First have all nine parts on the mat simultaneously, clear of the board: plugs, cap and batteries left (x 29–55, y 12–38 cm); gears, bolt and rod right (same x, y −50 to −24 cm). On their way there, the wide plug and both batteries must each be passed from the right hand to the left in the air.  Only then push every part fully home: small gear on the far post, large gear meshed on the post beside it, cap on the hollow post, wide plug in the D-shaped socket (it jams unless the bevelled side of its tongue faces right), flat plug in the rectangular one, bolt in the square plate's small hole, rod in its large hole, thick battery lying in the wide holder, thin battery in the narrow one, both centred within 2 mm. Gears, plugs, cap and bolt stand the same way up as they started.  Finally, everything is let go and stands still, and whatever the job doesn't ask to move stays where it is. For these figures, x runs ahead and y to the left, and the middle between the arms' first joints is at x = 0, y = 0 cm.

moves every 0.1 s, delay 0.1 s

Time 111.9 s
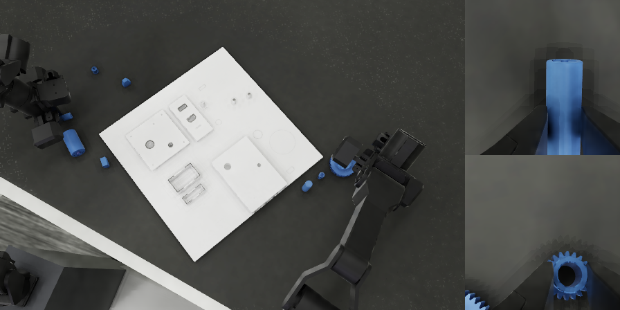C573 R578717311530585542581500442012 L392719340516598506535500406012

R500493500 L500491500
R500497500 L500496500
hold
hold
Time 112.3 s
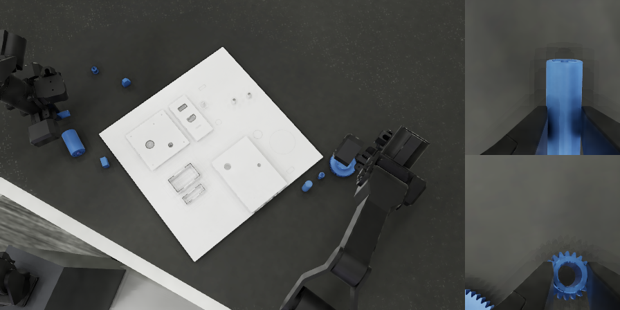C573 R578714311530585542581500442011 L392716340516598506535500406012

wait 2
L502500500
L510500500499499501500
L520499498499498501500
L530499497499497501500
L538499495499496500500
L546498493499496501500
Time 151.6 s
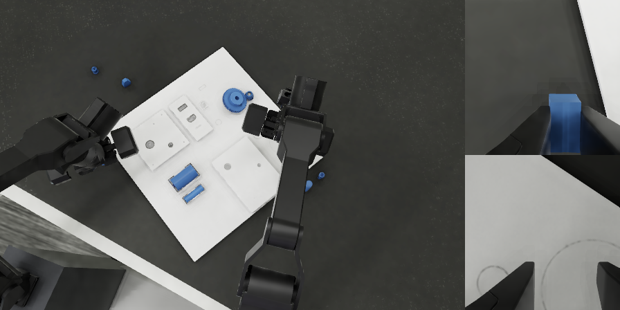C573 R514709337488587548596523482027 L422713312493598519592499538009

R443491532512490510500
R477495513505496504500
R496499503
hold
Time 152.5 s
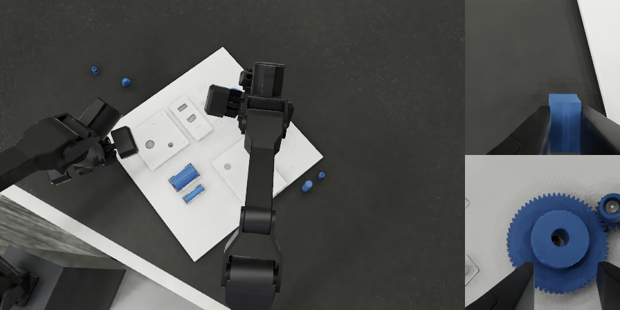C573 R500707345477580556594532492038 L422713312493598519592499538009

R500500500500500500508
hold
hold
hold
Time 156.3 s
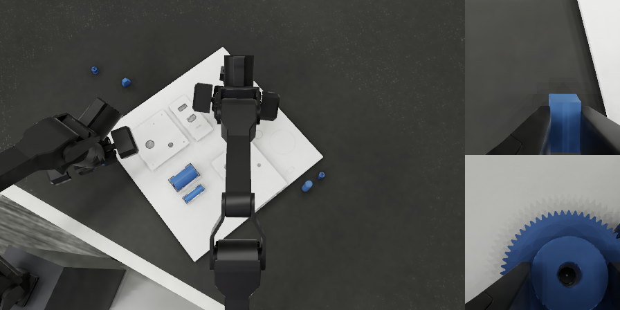C573 R496714351497585553599509492030 L422713312493598519592499538009

R500499500499501492500
hold
hold
hold
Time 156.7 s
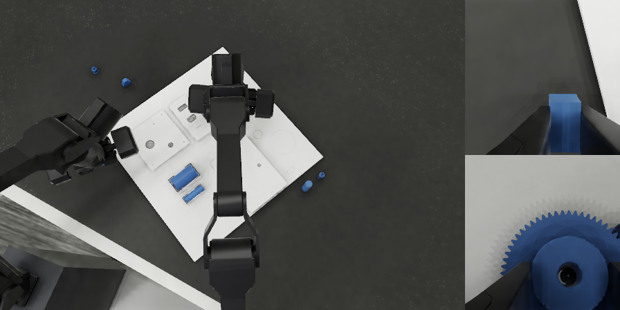C573 R496714351505585552600499492030 L422713312493598519592499538009

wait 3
R500501500
R500503500
R500504500
R500504500
R500505500
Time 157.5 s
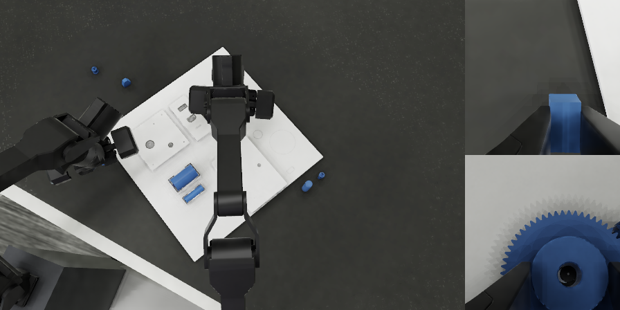C573 R496715351505585552600499492030 L422713312493598519592499538009

R500504501
R500504500
R500504500
R500504500
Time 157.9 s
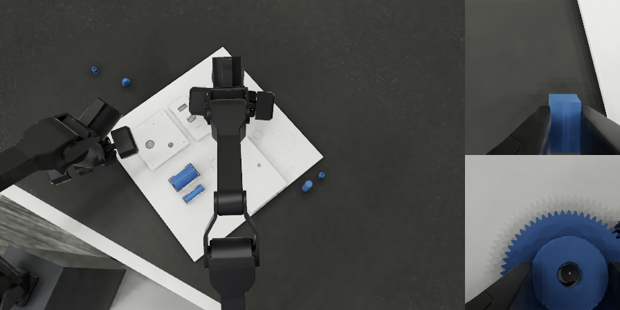C573 R496717351505585552600499492030 L422713312493598519592499538009

R500504500
R500504500
R500503500
R500502500
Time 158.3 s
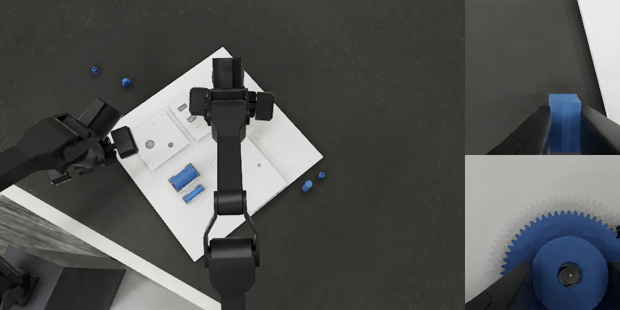C573 R496717351505585552600499492030 L422713312493598519592499538009

hold
R500502500
R500502499
R500502499
R500502500
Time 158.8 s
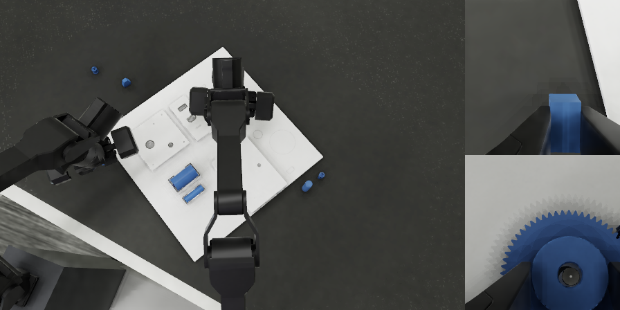C573 R496717351505585552600499492030 L422713312493598519592499538009

hold
hold
hold
R500499500500500500515
R500498500500500500515
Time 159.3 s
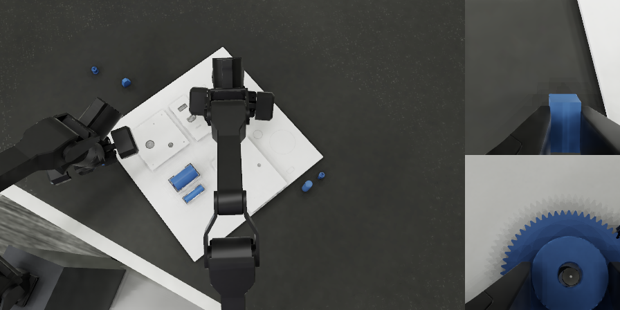C573 R496718351505585552600499492034 L422713312493598519592499538009

R500497500500500500510
R500494501
R500492501
R500490501
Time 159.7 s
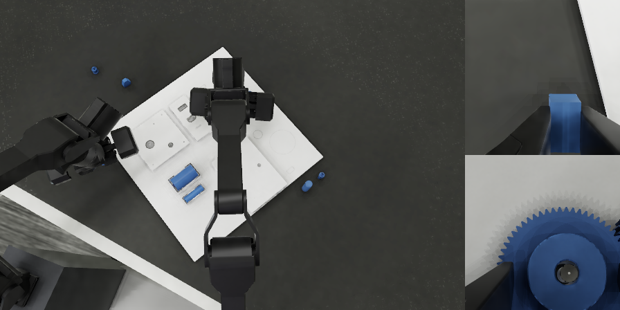C573 R496718351505586551600499492045 L422713312493598519592499538009

R500486500
R500483500
R500485501
R500492501
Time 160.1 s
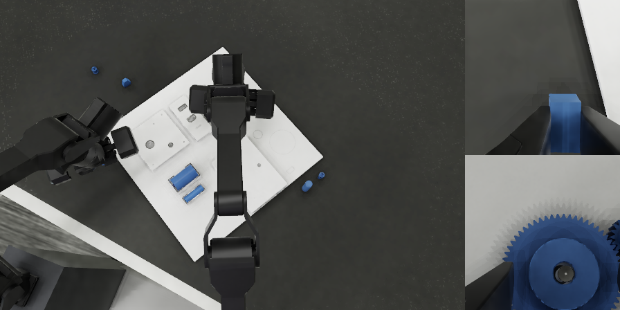C573 R496714351505586551600499492045 L422713312493598519592499538009

R500496501
R500496501
R500496500
R500495501
R500497500
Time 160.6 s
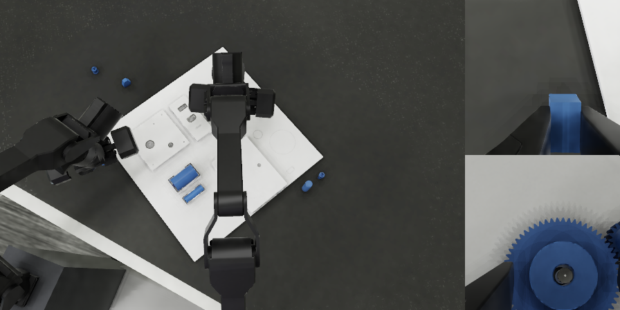C573 R496713351505586552600499492045 L422713312493598519592499538009

hold
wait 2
R515500493498502500500
R552500471492508500500
R592500440484515502500
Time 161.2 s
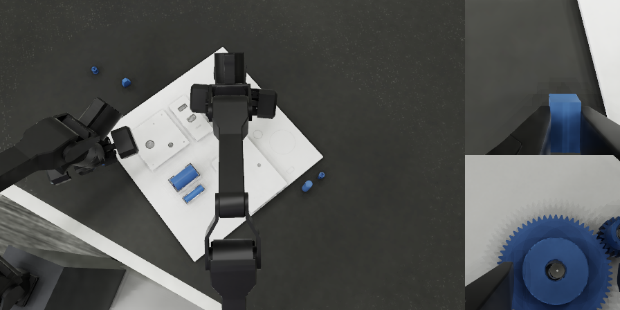C573 R503713347506588548599500488045 L422713312493598519592499538009

R610499412479520504500
R599497397478520506500
R571496404481517507500
R539497434488511506500
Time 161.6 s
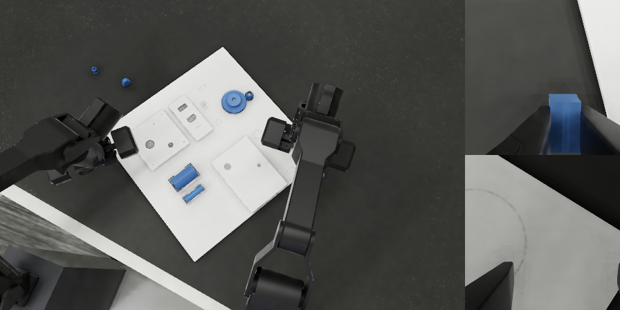C573 R543710310509598519592499462045 L422713312493598519592499538009

R513498472496505503500
R501499495
hold
hold
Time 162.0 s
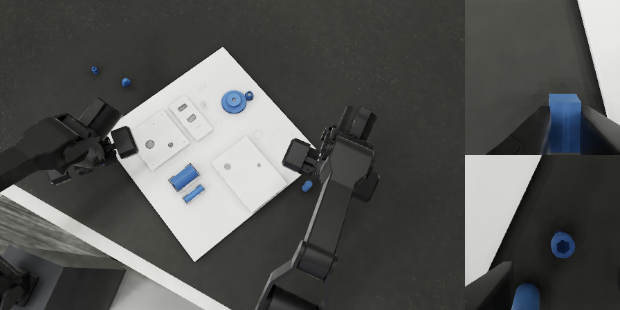C573 R546709303507599515591500458045 L422713312493598519592499538009

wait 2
L502499502500501500500
L507497506500505500500
L515495511499510500500
L522494516498516500500
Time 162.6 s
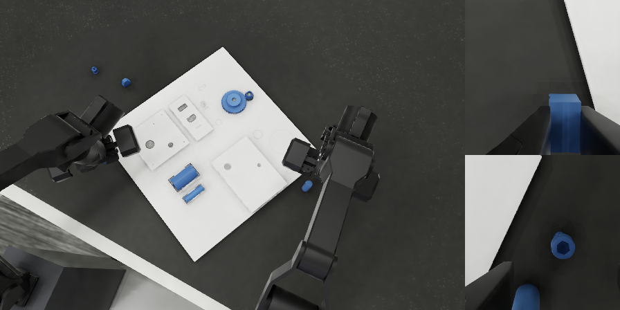C573 R546709303507599515591500458045 L424713313494598519594499534009

L529492521499520500500
L534492524499523500500
L538493525499526500500
L540494525499529500500
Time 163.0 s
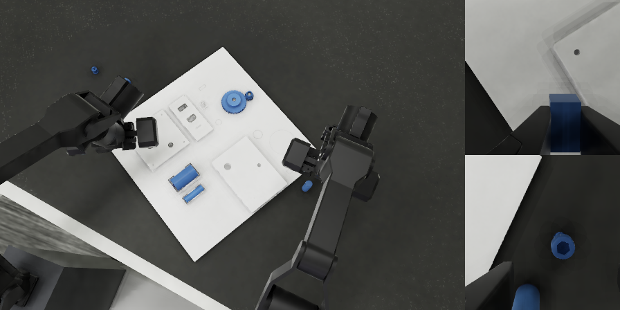C573 R546709303507599515591500458045 L438710324500598517600499502009

L542496525500530500500
L542498523500530500500
L541500521501530500500
L538501518501529500500
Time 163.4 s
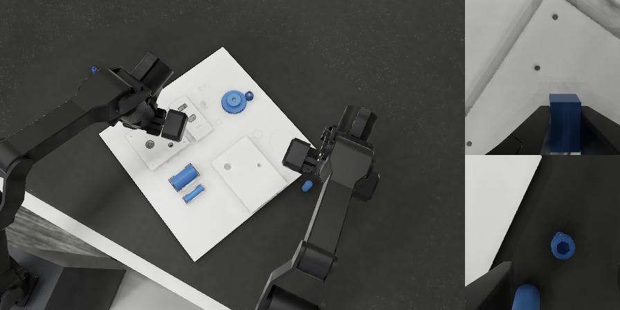C573 R546709303507599515591500458045 L454709333508599515592499461009

L536502515502528499500
L531504512502525499500
L527505509502522499500
L521504506501518500500
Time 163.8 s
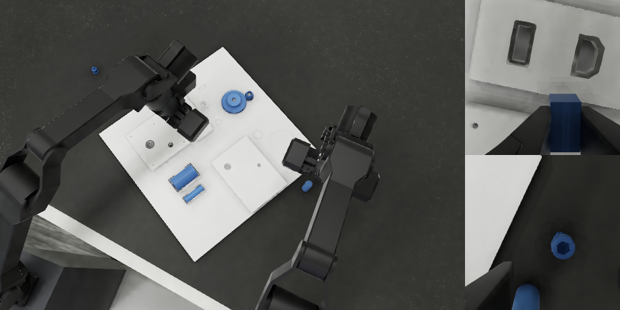C573 R546709303507599515591500458045 L467711339514598513572499431009

L515503504501514500500
L509503502501508500500
L504502500500503500500
hold
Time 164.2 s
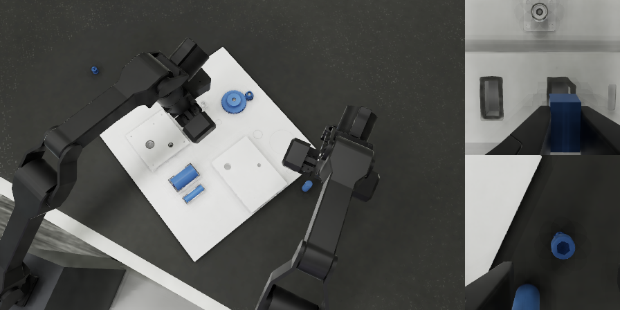C573 R546709303507599515591500458045 L471713340516598512563499422009

hold
hold
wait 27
R501505501500500500485
R501511502499500500485 L501501500
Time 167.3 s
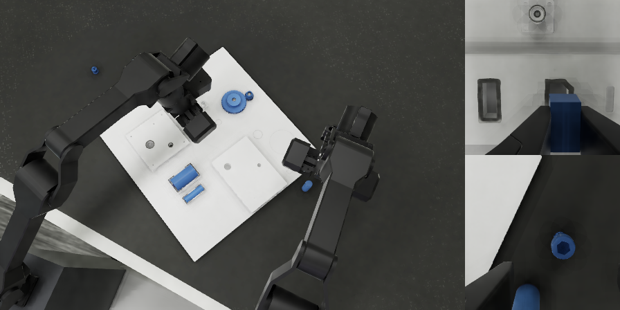C573 R546709303507599515591500458039 L471712340516598512563499422009

R502514502499500500495 L501505500
R502513502 L501509500
R501507502 L500506500
R501507501 L500506500
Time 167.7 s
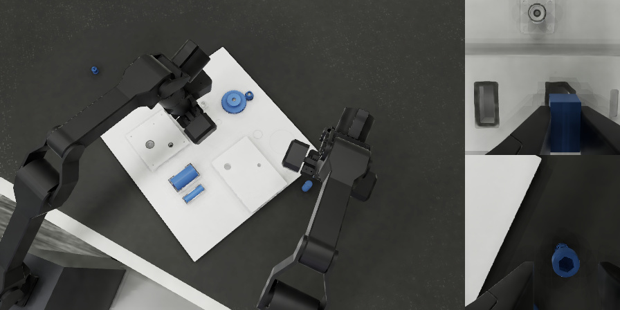C573 R547715304507599515591500458027 L471715340516598512563499422009

R501508501 L500507500
R501508501 L500507500
R501506501 L500508500
R501505501 L500508500
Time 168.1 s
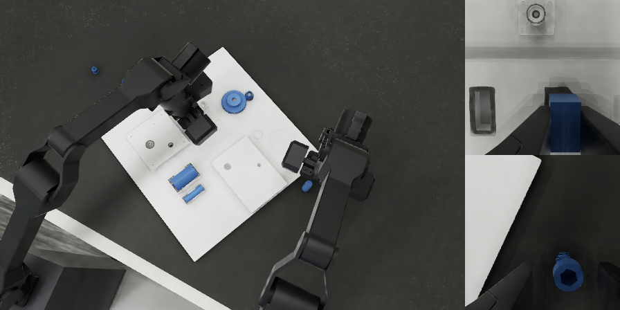C573 R547717304507599515591500458027 L471717340517598512563499422009

R501503500 L499507500
R501501500500500499479 L499505500
R501500500500500499479 L499503500
R500500500500500500492 L499502499
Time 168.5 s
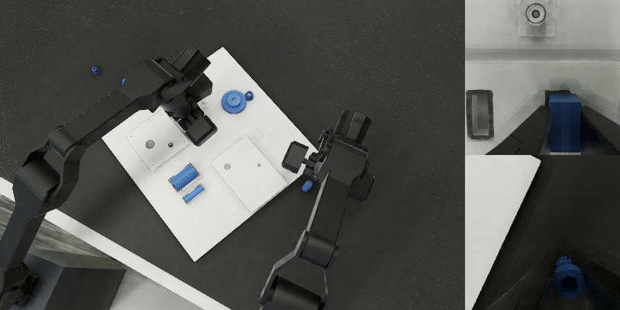C573 R547718304507599515591500458009 L471718340517598512563499422009

L500502499
L500503499
L499502500
L499502500
hold
R500497500
R500494500
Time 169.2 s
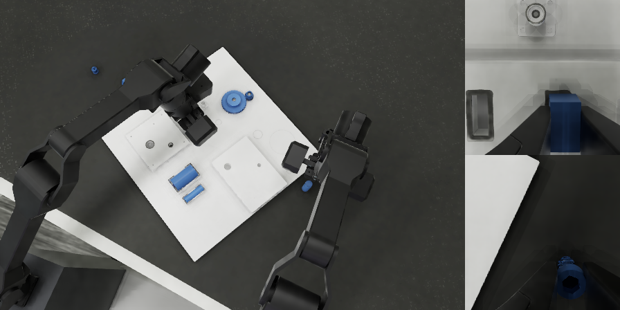C573 R547718304507599514591500458009 L471718340517598512563499422009

R500493500
R500494500
R500495500
R500495501
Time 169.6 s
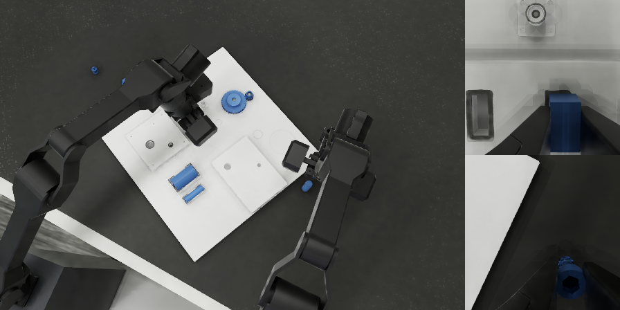C573 R547716304507599514591500458009 L471718340517598512563499422009

R500496500
R500495500
R500495500
R500495500
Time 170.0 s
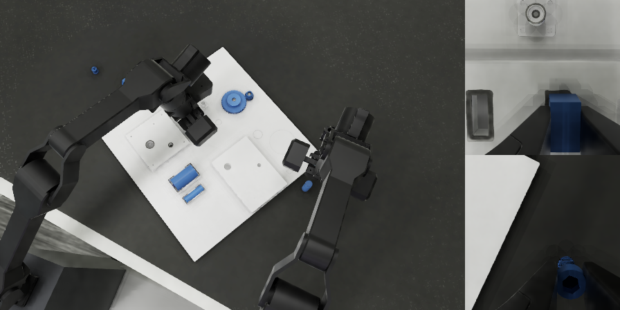C573 R547714304507599514591500458009 L471718340517598512563499422009

R500496500
R500495500
R500494500
R500495500
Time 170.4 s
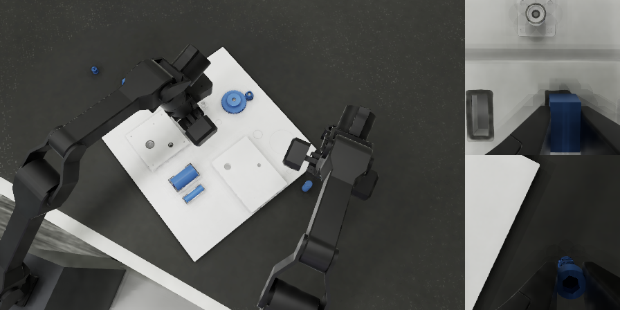C573 R547712304507599514591500458009 L471718340517598512563499422009

R500496501
hold
hold
hold
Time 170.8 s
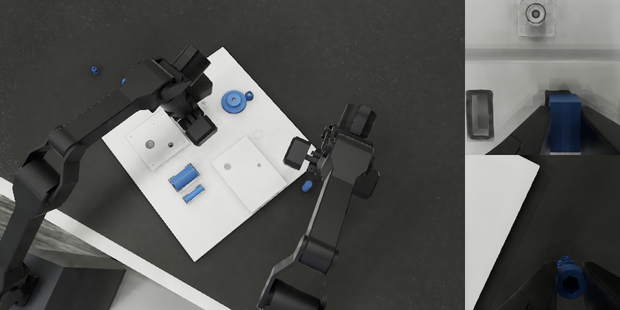C573 R547711304507599515591500458009 L471718340517598512563499422009

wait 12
L500500500500500500516
L500499500500500500516
L500498500500500500510
L501493501
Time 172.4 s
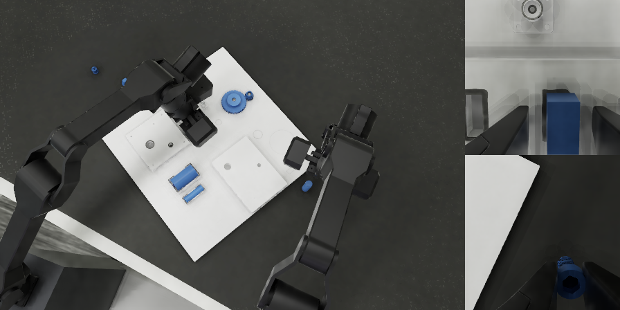C573 R547711304507599515591500458009 L471719340516598511563498422024

L501488501
L500484500
L500482500502500498500
L501481501503500497500
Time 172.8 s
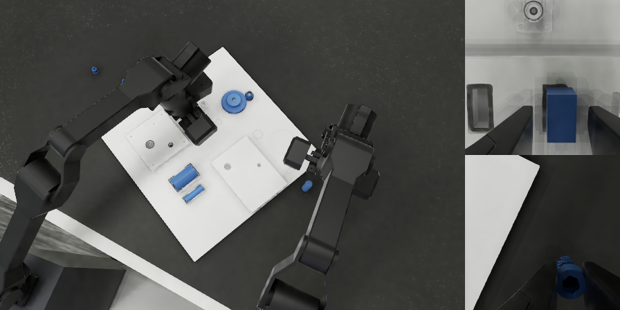C573 R547711304507599515591500458009 L471715340516598511563498422023

L501487501503500498500
L501493501
L501497500
L500496501
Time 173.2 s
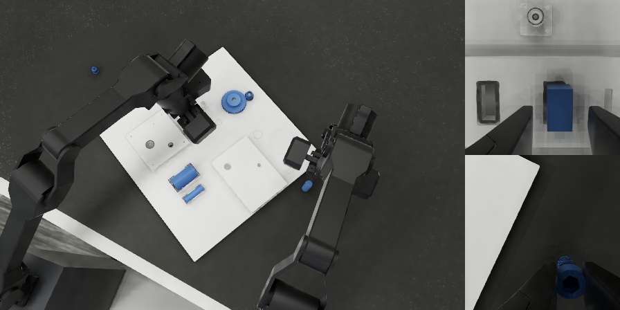C573 R547711304507599515591500458009 L471712340518597513563499422023

L500497501
L501496501
L501497500
hold
hold
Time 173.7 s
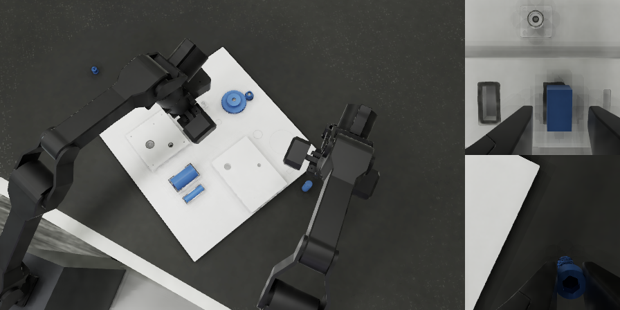C573 R547711304507599515591500458009 L471712340518597514563499422023

hold
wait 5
L491499507
L468499524
L439499542
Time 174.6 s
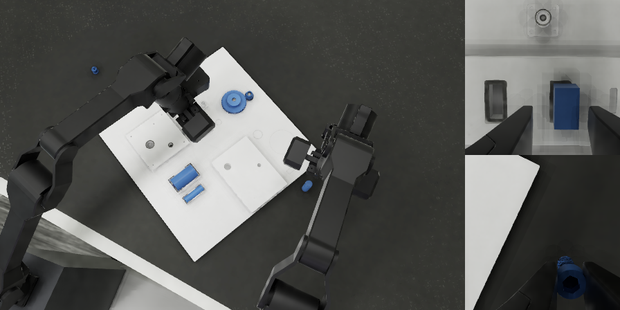C573 R547711304507599515591500458009 L469711342518597514563499422023

L418499549
L411498545501501501500
L421498533
L448500518
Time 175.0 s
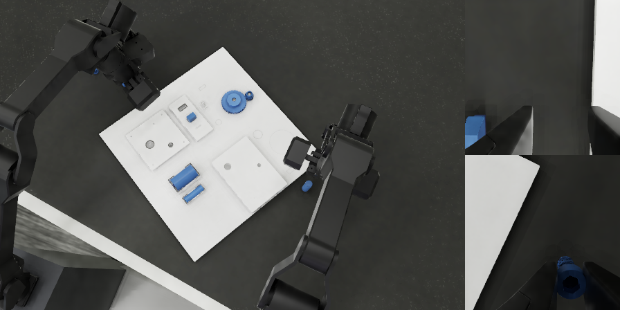C573 R547711304507599515591500458009 L437711360518597514563500422023

L480500506
L498500500
L502499499
hold
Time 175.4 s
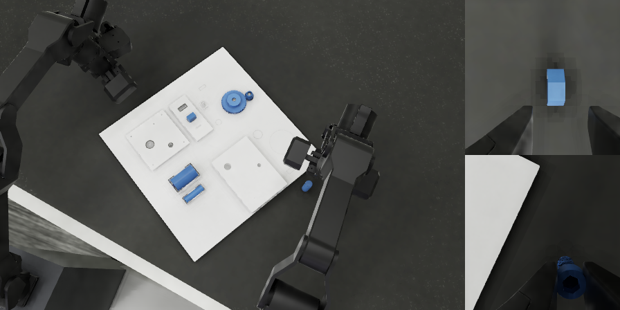C573 R547711304507599515591500458009 L428711363518597514562500422023

hold
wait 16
R495501504500498500500
R478499514501493500500
R455499528501487500500
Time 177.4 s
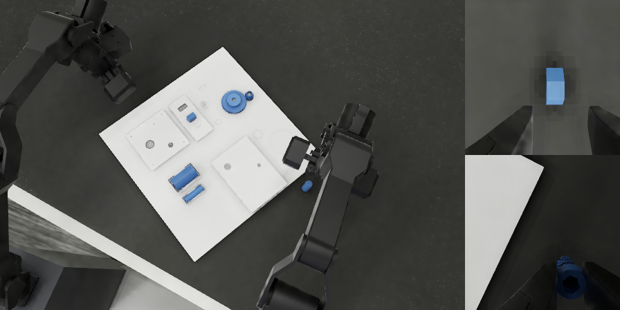C573 R544711306507599515592500461009 L428711363518597514562500422023

R432499537500482500500
R413498539500478500500
R399499534500476500500
R391500526500474500500
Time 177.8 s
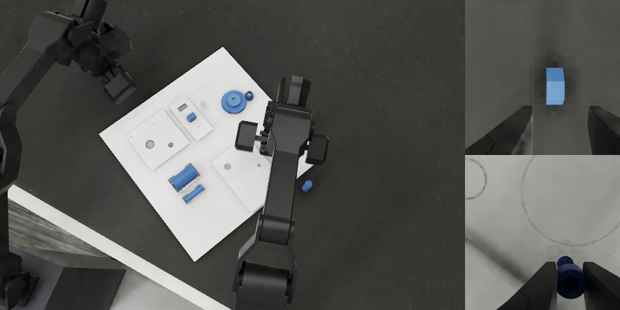C573 R511711321502599517599500490009 L428711363518597514562500422023

R390500515500475500500
R396500505501476501500
R409500497501480501500
R430501493500485500500
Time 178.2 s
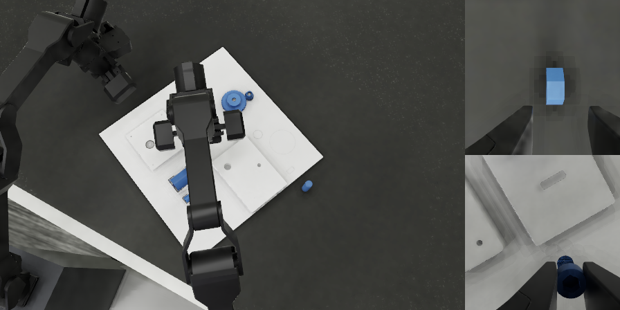C573 R474711324496598517598500520009 L428711363518597514562500422023

R458500494500491500500
R484500498500496500500
hold
hold
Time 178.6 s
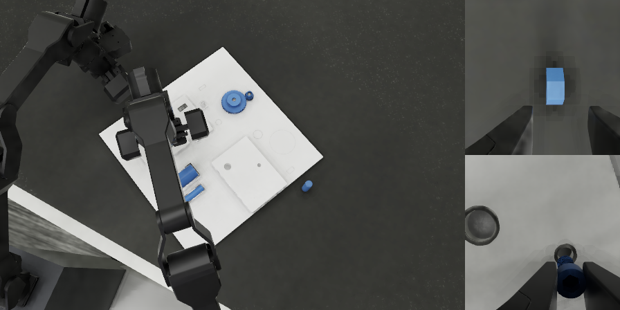C573 R459712322494599516595501531009 L428711363518597514562500422023

hold
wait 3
L501505501
R500501500 L501510502
L502508502
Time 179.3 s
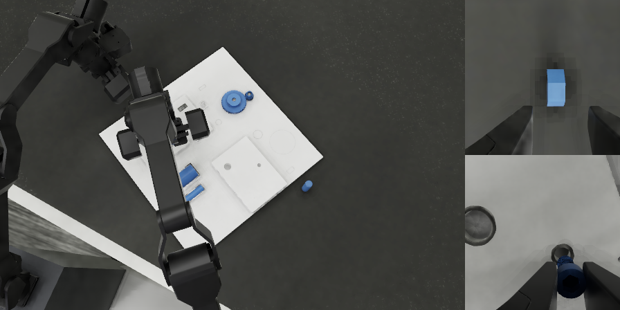C573 R459712322494599516595501531009 L428712363518597514562500422024

R500504500 L502507502
R499507499 L502508502
R500507500 L501508501
R500506500 L501507501
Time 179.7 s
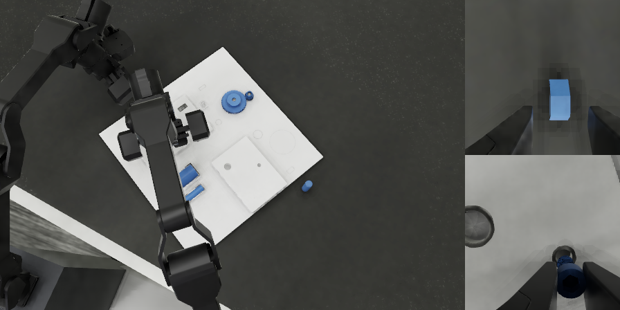C573 R459714322494599516595501531009 L429716363518597514562500422023

R500506500 L501507502
R500505501 L502508502
R500503500 L501505501
R500506500 L501503500
